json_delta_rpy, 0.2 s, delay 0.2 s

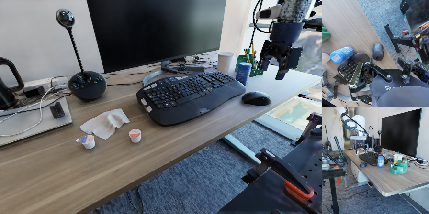R 523 -124 117, -1 0 -100, -86 51 1, 88. Camera 251 451 327, 75 -39 -53, -49 -87 -4

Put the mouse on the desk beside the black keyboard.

{"arm": {"position": {"x": -0.3, "y": 0.4, "z": 0.2}}}
